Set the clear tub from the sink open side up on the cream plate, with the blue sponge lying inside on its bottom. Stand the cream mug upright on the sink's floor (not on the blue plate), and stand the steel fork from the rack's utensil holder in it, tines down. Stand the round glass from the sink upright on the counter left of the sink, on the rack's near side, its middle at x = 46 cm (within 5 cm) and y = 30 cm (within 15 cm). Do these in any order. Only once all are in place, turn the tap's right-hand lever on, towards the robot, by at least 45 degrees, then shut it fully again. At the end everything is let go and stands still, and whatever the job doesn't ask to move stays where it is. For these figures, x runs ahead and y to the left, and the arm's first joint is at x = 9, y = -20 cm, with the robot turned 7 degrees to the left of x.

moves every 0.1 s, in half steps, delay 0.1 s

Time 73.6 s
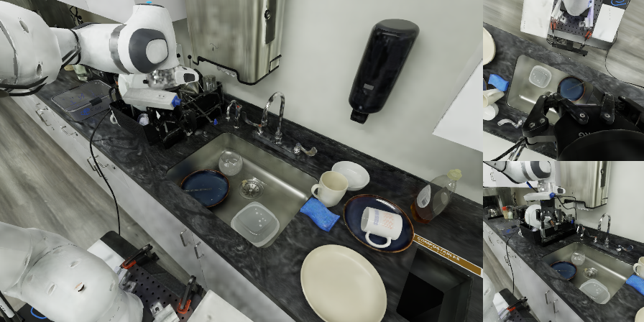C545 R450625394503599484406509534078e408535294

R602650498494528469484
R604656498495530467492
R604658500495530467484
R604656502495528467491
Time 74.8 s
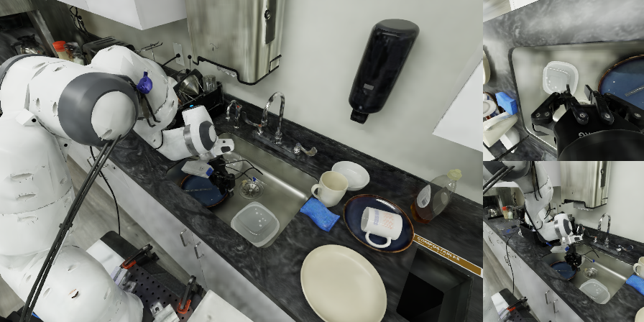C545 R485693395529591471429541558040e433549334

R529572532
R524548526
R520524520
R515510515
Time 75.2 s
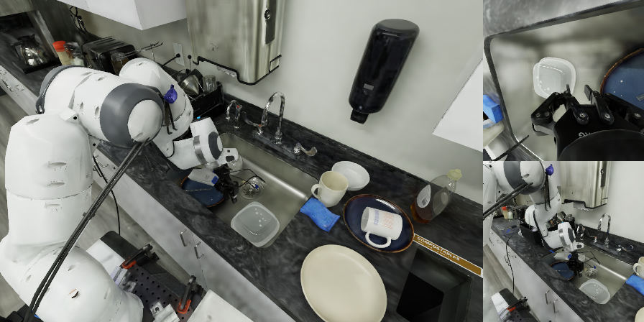C545 R487703398529591470430542558040e438556342

R513500511
R511498509
R509498507
R509498507
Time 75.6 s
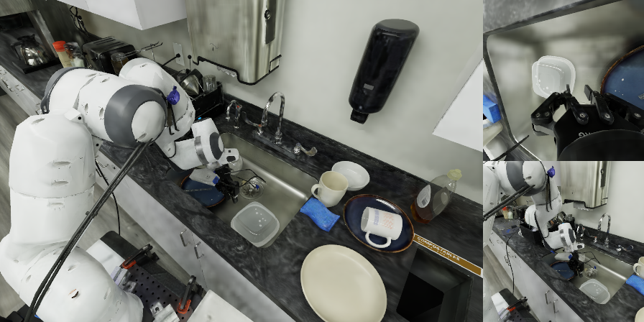C545 R488703398529591470430542558040e438557343

R507500507
R504500504
hold
hold
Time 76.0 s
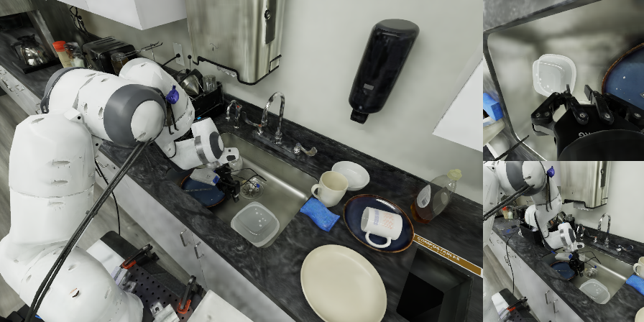C545 R489703399531590471431543559040e438557343

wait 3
R500510500
R500518500
R500542498
R500562498
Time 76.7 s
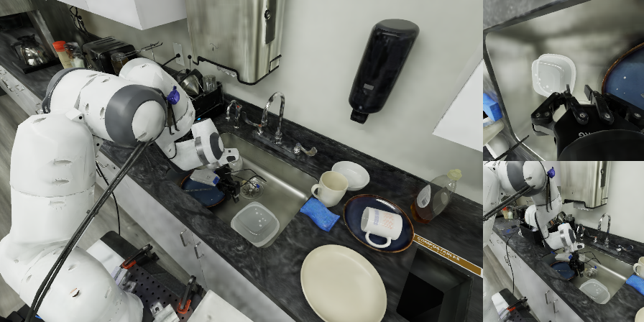C545 R489704399531591471431542559040e438558344

R500570500
R500572500
R502556504
R504540504
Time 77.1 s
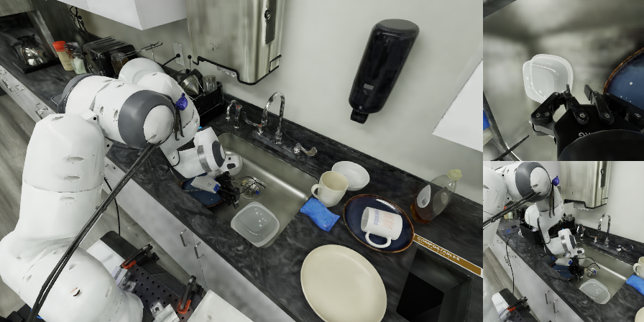C545 R489715398531591471431542558040e440563348

R504520504
R504506504
R508500497
R515496489
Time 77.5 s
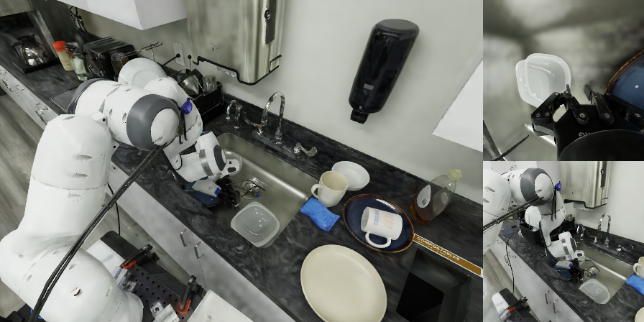C545 R489717399531590471431542558040e441566350

R524498480
R530498472
R535498469
R535500465
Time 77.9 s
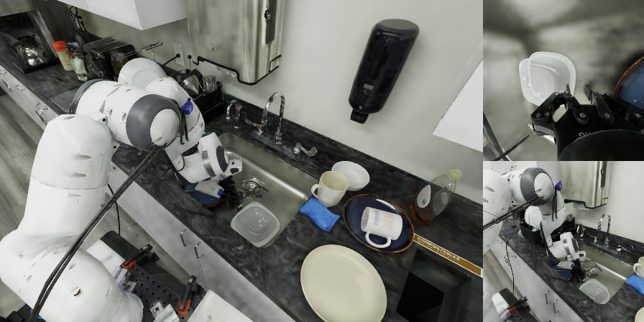C545 R494717397532590470432544559040e442566350

R535500465502496504500
R535500465504494504500
R531500466504494504500
R527498468502496504500
